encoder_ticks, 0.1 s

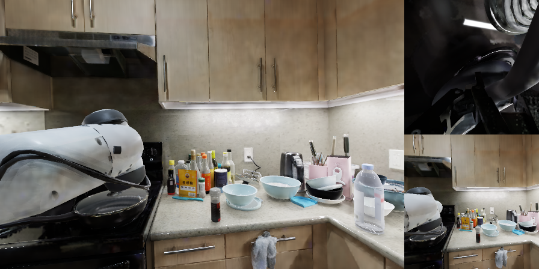R joints 1 80 74 -87 -73 148 32, 444 692 125, -1 67 -75, -75 48 44, 30. Camera 2 -290 396, 93 37 -1, 37 -93 -3
2055,2963,2888,1063,1220,3729,2415,30

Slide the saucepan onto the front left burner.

1994,2971,2930,996,1248,3727,2320,0
